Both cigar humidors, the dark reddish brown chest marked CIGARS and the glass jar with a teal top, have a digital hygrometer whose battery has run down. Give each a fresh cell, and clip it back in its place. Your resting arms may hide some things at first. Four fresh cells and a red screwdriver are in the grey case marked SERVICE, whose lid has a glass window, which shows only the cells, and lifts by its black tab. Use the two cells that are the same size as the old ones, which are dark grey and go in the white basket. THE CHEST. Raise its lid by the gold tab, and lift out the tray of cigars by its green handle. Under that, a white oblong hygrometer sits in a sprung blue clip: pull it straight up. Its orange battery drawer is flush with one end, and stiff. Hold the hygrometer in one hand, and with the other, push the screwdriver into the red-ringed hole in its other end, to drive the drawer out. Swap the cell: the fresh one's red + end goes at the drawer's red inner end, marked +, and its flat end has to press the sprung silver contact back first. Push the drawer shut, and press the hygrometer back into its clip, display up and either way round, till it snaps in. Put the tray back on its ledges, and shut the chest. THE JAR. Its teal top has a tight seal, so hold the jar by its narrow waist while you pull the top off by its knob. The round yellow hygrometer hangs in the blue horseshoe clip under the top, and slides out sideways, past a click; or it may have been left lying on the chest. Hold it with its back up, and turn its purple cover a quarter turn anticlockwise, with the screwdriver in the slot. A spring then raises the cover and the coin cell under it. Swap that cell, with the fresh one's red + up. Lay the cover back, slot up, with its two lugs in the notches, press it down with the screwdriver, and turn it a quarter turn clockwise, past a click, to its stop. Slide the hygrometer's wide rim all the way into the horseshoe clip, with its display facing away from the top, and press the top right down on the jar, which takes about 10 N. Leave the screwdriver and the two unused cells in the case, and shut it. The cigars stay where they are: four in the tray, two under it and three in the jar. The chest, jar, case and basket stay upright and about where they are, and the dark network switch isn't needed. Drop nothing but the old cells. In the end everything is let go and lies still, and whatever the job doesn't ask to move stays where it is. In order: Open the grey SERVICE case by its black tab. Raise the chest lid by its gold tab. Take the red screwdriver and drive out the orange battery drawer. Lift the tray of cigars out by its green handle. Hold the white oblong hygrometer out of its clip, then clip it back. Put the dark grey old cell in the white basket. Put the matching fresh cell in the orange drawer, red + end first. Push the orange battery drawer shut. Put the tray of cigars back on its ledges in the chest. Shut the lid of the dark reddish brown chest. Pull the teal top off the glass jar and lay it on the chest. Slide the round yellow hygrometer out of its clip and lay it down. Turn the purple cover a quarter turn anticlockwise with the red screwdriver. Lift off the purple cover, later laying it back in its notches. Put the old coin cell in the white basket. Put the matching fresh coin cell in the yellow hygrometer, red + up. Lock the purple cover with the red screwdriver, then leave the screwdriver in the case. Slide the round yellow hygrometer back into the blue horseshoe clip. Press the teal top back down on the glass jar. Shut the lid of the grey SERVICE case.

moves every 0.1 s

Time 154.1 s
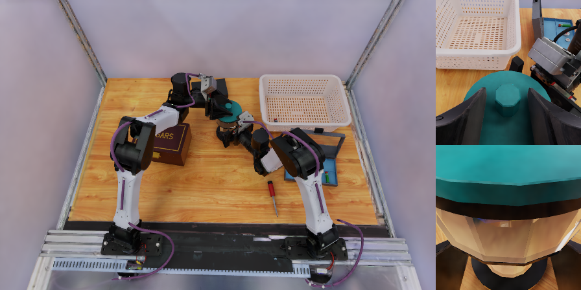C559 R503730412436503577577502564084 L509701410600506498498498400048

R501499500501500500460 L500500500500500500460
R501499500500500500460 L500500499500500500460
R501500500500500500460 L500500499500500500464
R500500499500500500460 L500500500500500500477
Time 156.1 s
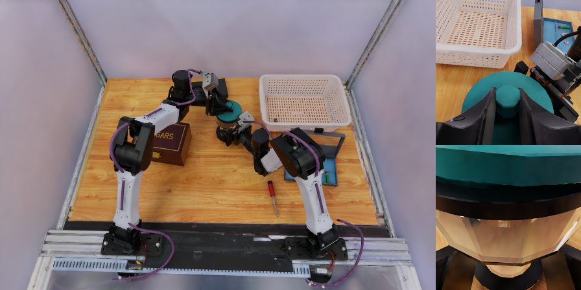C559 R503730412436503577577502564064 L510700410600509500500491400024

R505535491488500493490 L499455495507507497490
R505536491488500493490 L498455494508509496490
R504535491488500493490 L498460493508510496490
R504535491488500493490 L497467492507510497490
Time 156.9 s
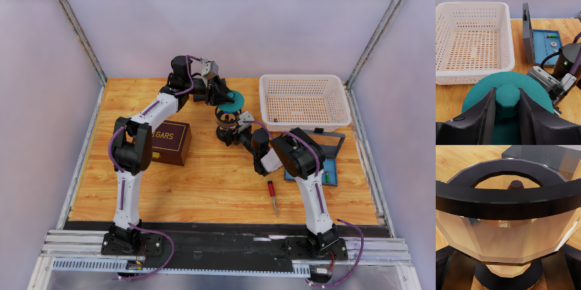C559 R503730412436503577577502564064 L511687410599506490490497401024

R504535491488500493490 L494496496501504499490
R505535491488500493490 L495494497502503499490
R505535491488500494490 L495493497502503499490
R505535491488500493490 L495493498503503499490
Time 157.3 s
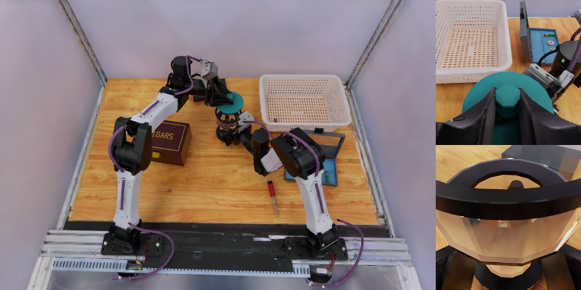C559 R503730412436503577577502564064 L510688409599506488489495401024

R504535491488500493490 L497492498503502499490
R504535491488500493490 L498494498
R504535491488500494490 L500497498
R505535491488500493490 L500497498
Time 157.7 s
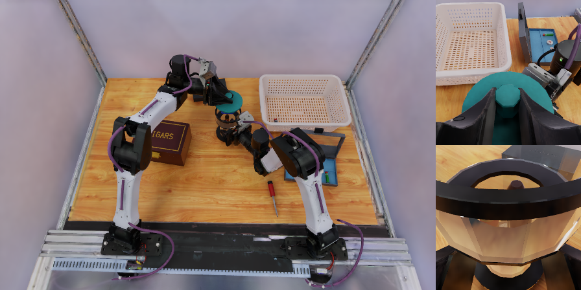C559 R503730412436503577577502564064 L509687409599506487487498401024

R505535491488500493490 L501497499
R505535491488500493490 L501497499
R504535491488500494490 L501497499
R504535491488500493490 L500497499
R505535491488500493490 L500497499
R505535491488500493490 L501497499
R505535491488500493490 L500498499
R505535491488500493490 L500498499
R505535491488500494490 L501498499
R505535491488500494490 L500498499
R505535491488500493490 L500498499
R504535491488500493490 L500498499
R504535491488500493490 L500498499
R505535491488500494490
R505535491488500493490
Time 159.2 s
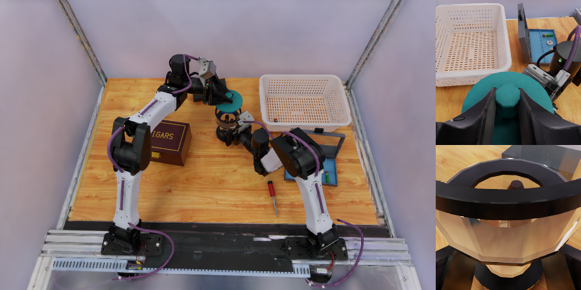C559 R503730412436503577577502564064 L509686409599506487487498401024

R504535491488500493490
R504535491488500494490 L501503501
R505535491488500494490 L501503501
R505535491488500493490 L500503501
R503523493491500495490 L500501501
R502511495495500497490 L500499501
R501503497497500499490 L501497501499499500490
R500494499500500500490 L501495501
R500494499500500500490 L500493501
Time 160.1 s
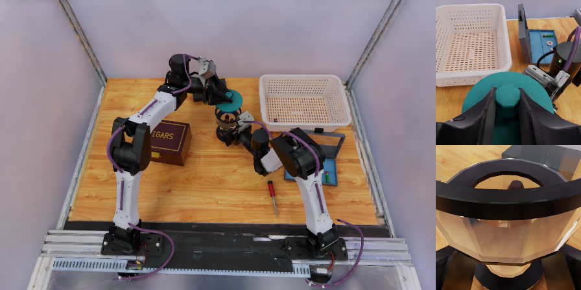C559 R503730412436503577577502564064 L509686409599506487487498401024

R500492500501500500490 L500491501499498500490
R500494500 L500490501
R500495500 L500488500
R500495500501500500521 L500487500
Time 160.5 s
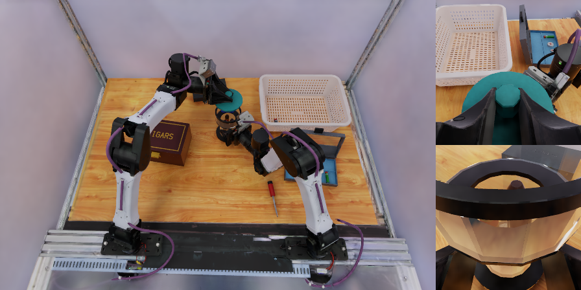C559 R503730412436503577577502564064 L509684409599506488488498401024

R500494499501500500521 L500487501500498500490
R500494500501500500520 L500487501
R499489501503500502500 L500486501498498500490
R507480491505500503500 L500484499494498500490
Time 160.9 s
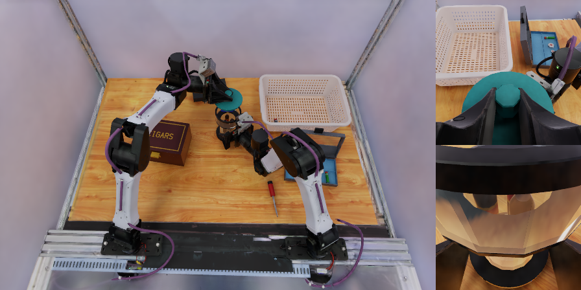C559 R504734411437508577577503563084 L509683409599506489489498401024

R516475481505500503500 L500482499490498500490
R522469472505500504500 L500481497484497500490
R521452474508501507500 L500480495479497499490
R516446477506504511500 L500480493476497499490
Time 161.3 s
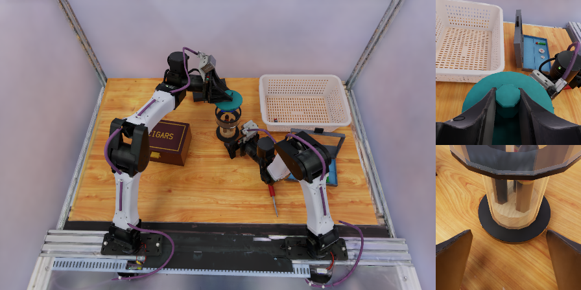C559 R509736402437514576577504563084 L509682408599505490491484402024

R512442480505506515500 L499481492475497499490
R505440481501510520500 L499486490473497499490
R501440481498513523500 L499493488472497500490
R495441479496514525500 L499498487471497500490
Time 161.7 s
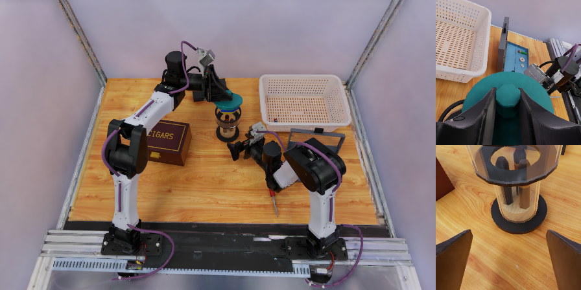C559 R512724393441508581581515557084 L508678404600502492494458409024

R495446478494515526500 L499499487471497500490
R499453479491516526500 L498499487471497499490
R501459479490517526500 L498498486472497499490
R501461479490517526500 L498498486472497499490
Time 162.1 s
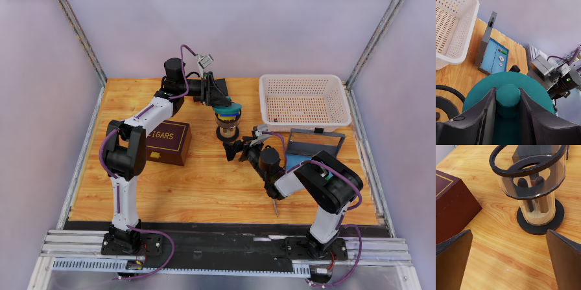C559 R510713386448504586582533548084 L507679400600501493495437422024

R501462479490518526500 L499498485472497499490
R502463478490518527500 L499499485472497499490
R504464478491518527500 L499501484472497499490
R505466478491518527500 L499501484472496499490
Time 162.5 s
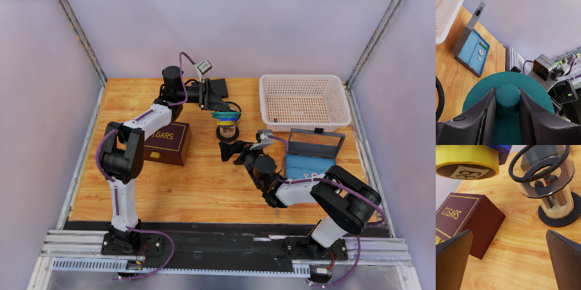C559 R507702377460502592577556532084 L506680394600499495497417445024

R505468478491519526500 L500502484472496499490
R505468478492519526500 L500501485473496499490
R505466478493519527500 L500500486473497499490
R506470488496515522500 L501499492480497499490
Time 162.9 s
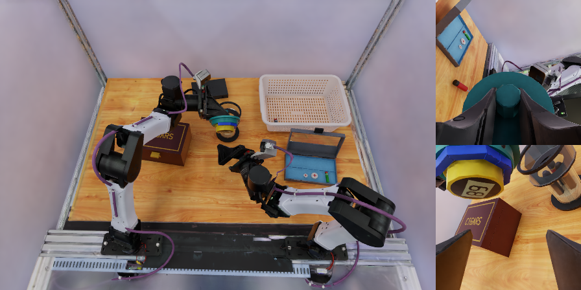C559 R505697368471503596568572518084 L505682388600499498498405468024

R505468491498515522500 L501499493481497499490
R505468492498514521500 L501499494483497499490
R501467488499513520500 L501500493483497499490
R502468491500510517500 L502499496487498499490
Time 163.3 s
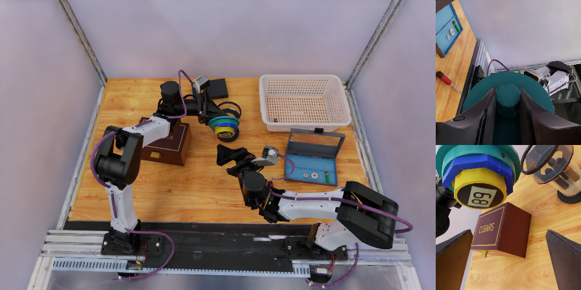C559 R505693364480503598560579510084 L505682386600499499498402482024

R504470494501509516500 L502499497489498499490
R505474496500509514500 L502499498490498499490
R502475494500507514500 L501500498490498500490
R501473494501507514500 L501500498491498500490
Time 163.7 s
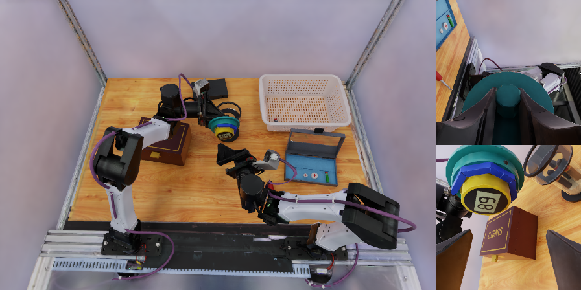C559 R505690362486502599554584506084 L505682384600498500498400491024

R501474494501506514500 L502500498491498500490
R502475494501506513500 L502501498491498500490
R501475494501506513500 L502502498491498500490
R502476496501505511500 L502501500493498499490
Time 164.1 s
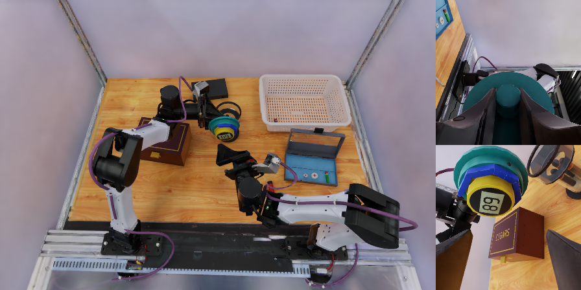C559 R505687360490502599548588504084 L505682383600499501499400499024

R502479498501504510500 L502500501495498499490
R503481500501503508500 L502499502497498499490
R502482500501502507500 L502500502
R501482500501502507500 L502500502
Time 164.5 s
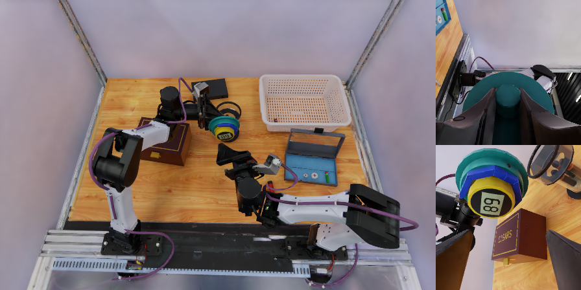C559 R506686360492502600546589502084 L505682383600498502498400501024

R501482500501502507500 L502501502
R500484499502501506500 L501501502
R500491499501501503500
R500498499 L500502501
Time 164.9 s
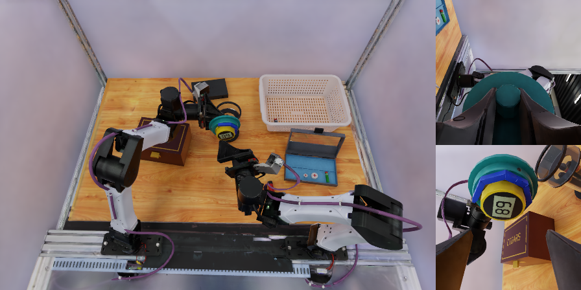C559 R506682360493500600541591503084 L505682383600498503498400502024

L500502500
L500502500
L500502500
hold
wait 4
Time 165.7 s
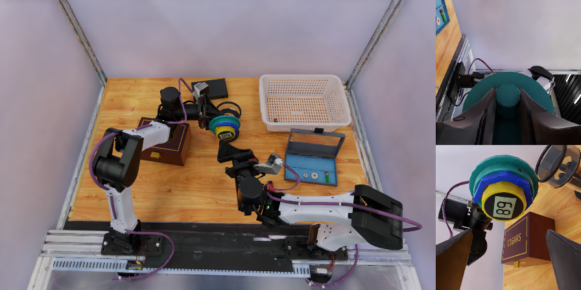C559 R506682360493500600541591503084 L505682383600498503498400502024

hold
hold
hold
R499500502501499492500
R498500504501499485500
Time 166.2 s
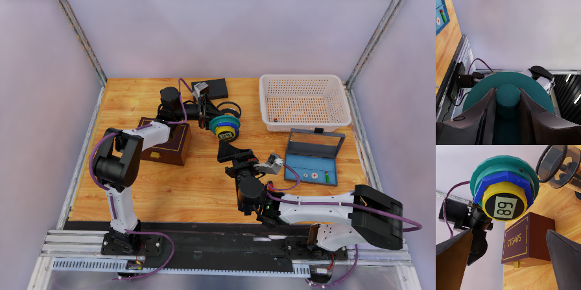C559 R506682360493500600543590503084 L505682383600498503498400502024

R497499505502499479500
R497500507502499475500
R498504507501500472500
R498506508501499470500
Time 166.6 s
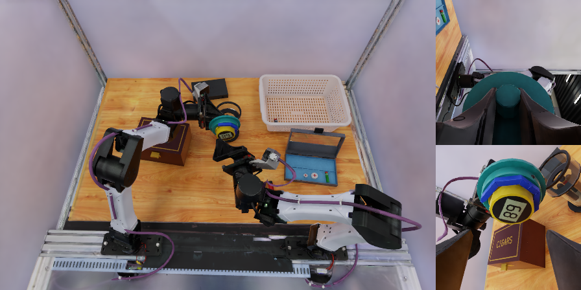C559 R505679360493498600558581506084 L505682383600498503498400502024

R498507508501499469500
R499509509501499468500
R499509510501499468500
R499509510501499468500
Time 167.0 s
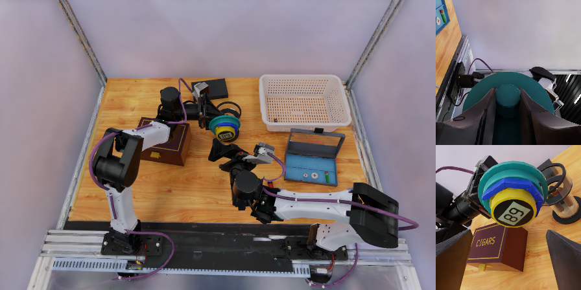C559 R504678362492498600576565507084 L505682383600498503498400502024

R499508510501499468500
R499507509501499468500
R500507510501499468500
R500507510501500468500
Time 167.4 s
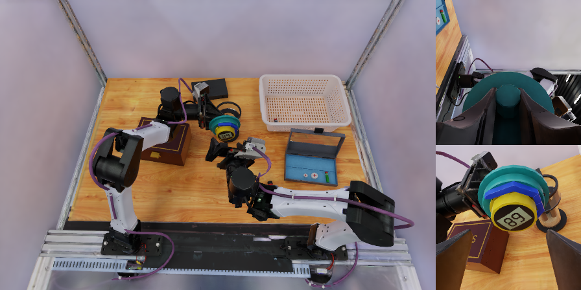C559 R503678363491498600589544509084 L505682383600498503498400502024

R501508513500500475500
R500509515499500482500
R501509516499499489500
R501508515499499492500
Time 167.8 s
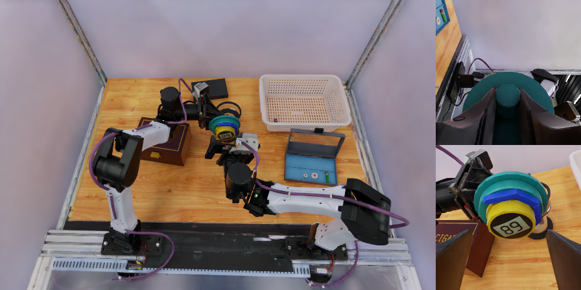C559 R503678366492498600595531508084 L505682383600498503498400502024

R500508513499498494500
R499507512499498495500
R498506513499499496500
R498506513499499497500
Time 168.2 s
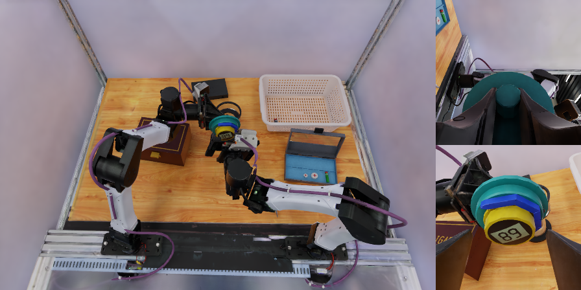C559 R503678369492498600595529508084 L505682383600498503498400502024

R499506510498499497500
R500506507498499497500
R500506505499499497500
R500505505
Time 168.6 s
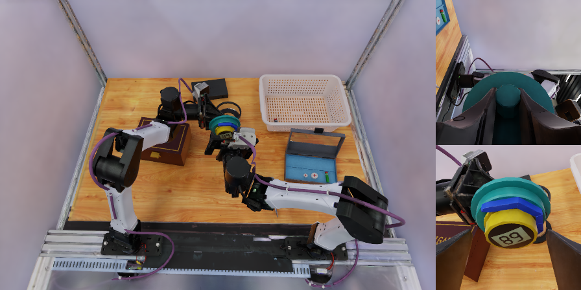C559 R502679370492499600596528508084 L505682383600498503498400502024

R501506505
R501506504
R501505504
R500505502
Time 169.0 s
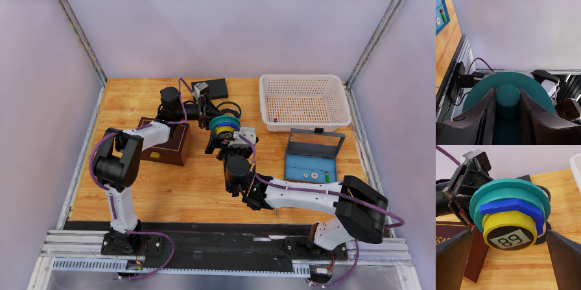C559 R502679371491499600596528509084 L505682383600498503498400502024

R500504501
R501503500
R501502500
R502502500
R501502500
R501502500
R501502499
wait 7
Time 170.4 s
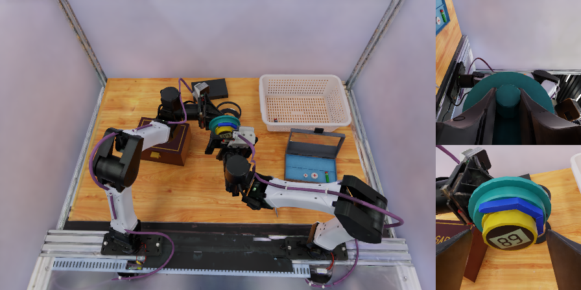C559 R502680371491499600596527509084 L505682383600498503498400502024

hold
hold
hold
hold
R500499500500500500460
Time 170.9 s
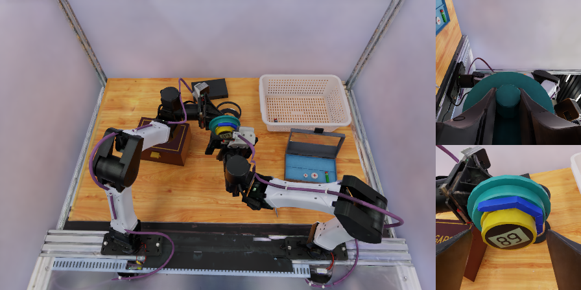C559 R502680371491500600596527509084 L505682383600498503498400502024

R500499500500500500460
R500499500500500500460
R500499500500500501460
R500499500500500501460
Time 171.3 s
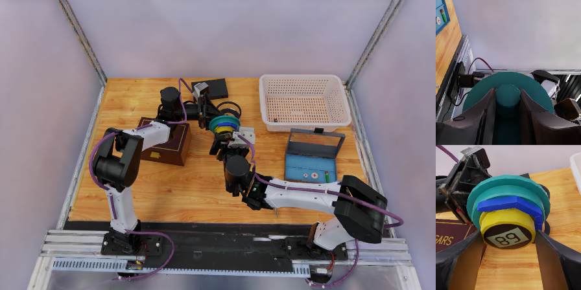C559 R502680371491500600596526509058 L505682383600498503498400502024

R500499500500500501460
R494498499
R488498499
R482497499
R477496499
R473494498
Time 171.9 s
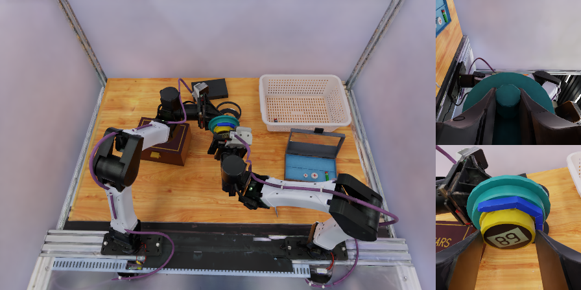C559 R501681372494500600597525505058 L505683384600498503498400503024

R470493497500497501490 L502498499
R469493496500496502490 L502498498
R473493496500497502490 L502498498
R478493496500498503490 L501498499
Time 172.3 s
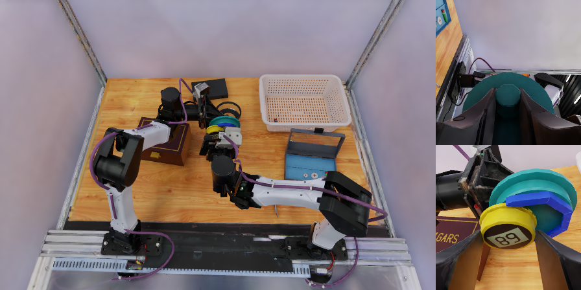C559 R495681371492501600597523507058 L505683383600498503498400502024

R484491498501499504490 L499498500
R486489499501499505490 L498498501
R485488499501499505490 L498498501
R483487498502499505490 L498498501
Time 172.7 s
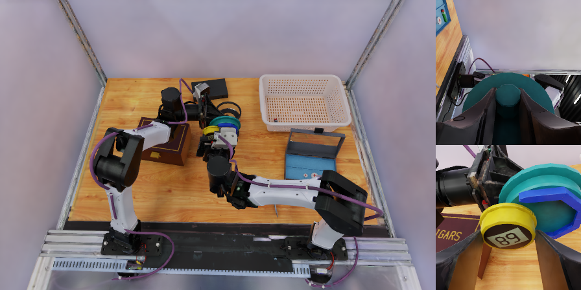C559 R492682371491502600597522508058 L506683383600498503498400503024

R482487498502499505490 L499498500
R486488498502500505490 L499498500
R490487499502500506490
R493485499502501506490
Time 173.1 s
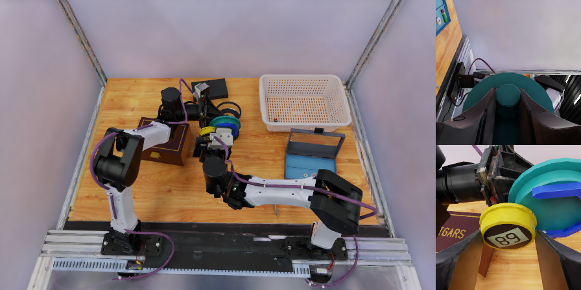C559 R489683371490502599597521509058 L506683383600498503498400503024

R494485499502501506490
R494485499502501506490
R494485499502501506490
R494487499502500506490
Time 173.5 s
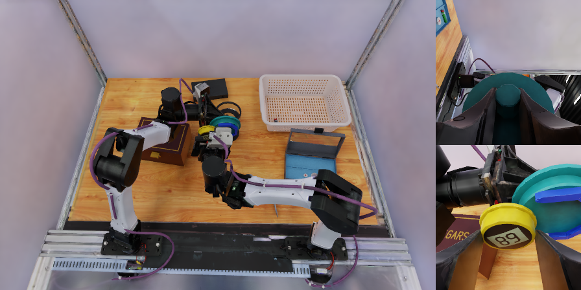C559 R488680370490501600597524509058 L506683383600498503498400502024

R497492499501500504490
R499497500
hold
hold
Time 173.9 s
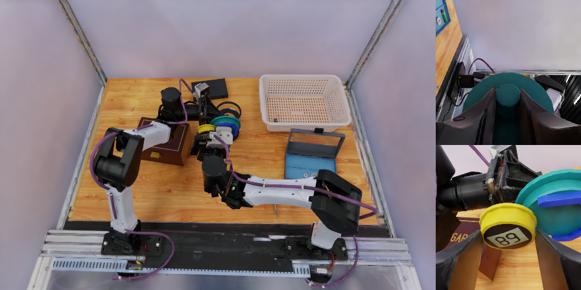C559 R488679370491500600596526509058 L506683383600498503498400502024

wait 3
R500500496 L500499505
R500500491 L499499510
R501500488 L501499516502500501490
R504500486 L502500521503499501490
R512501490499499504490 L505505527507497504490
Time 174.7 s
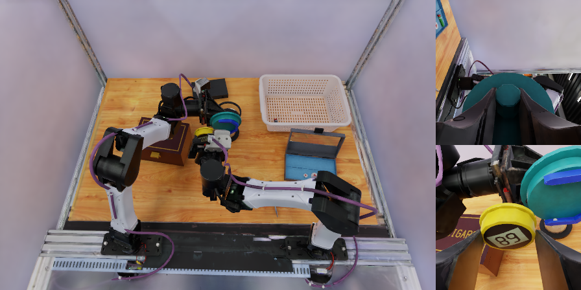C559 R486679367489500599596527510058 L506679385600497502497400498024

R520501493499498506490 L507514529509496506490
R531501497498495511490 L506517532514494509490
R537498501497492515490 L503517533518492510490
R540497505497489518490 L495516533520490512490
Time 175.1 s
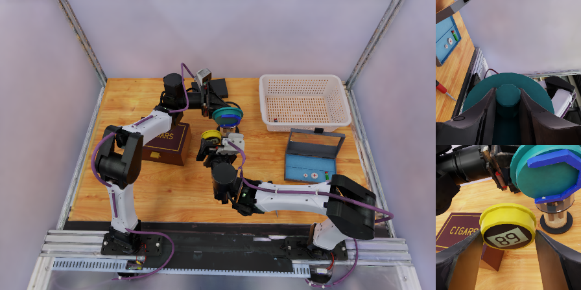C559 R494678366486500599592537513058 L508678391600501505502402482024

R541500508496488519490 L486516533522490512490
R526505505497489512490 L474514533522489513490
R510510500497491505490 L465508531524489513490
R498511497497493500490 L458502526525490512490
